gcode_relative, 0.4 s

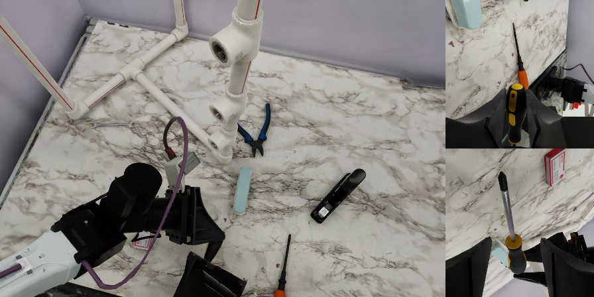R 163 41 113, 17 51 -84, 19 82 53, 60. L 233 34 121, 32 -80 -51, -11 -57 82, 24. Camera 150 5 746, 37 8 -92, 22 -97 1

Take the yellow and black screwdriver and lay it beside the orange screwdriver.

T1 G91 G1 X0.1 Y0.0 Z0.0 A-0.1 B0.0 C0.0 S59.7
T2 G91 G1 X0.0 Y0.0 Z0.0 A0.0 B0.0 C0.0 S0.0
